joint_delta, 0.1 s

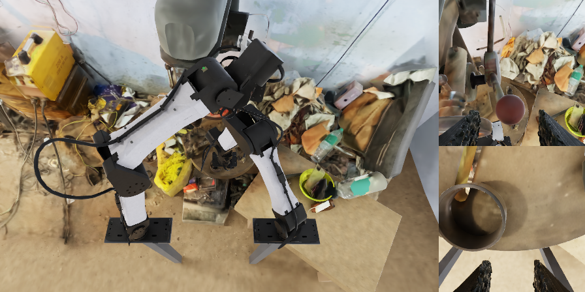R joints 34 138 65 -10 5 33, 315 -44 339, 14 -1 -99, 1 -100 1, 33. L joints -60 105 126 -66 -36 -30, 308 -95 873, 79 -21 -57, -26 -97 -1, 47. Camera -169 -23 1338, 51 0 -86, 1 -100 0

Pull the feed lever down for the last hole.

R540435411591553536522 L500500500500500500501
